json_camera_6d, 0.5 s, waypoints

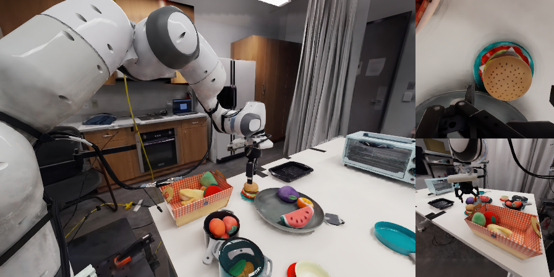R 200 186 771, 2 97 25, 41 -24 88, 84. Camera 486, -3 -96 -28
{"arm": {"position": [0.200, 0.186, 0.771], "rotation": [-0.913, -0.085, 0.400, 0.408, -0.239, 0.881], "gripper": 0.084}}

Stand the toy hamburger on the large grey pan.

{"arm": {"position": [0.202, 0.235, 0.785], "rotation": [-0.913, -0.084, 0.400, 0.407, -0.266, 0.874], "gripper": 0.084}}
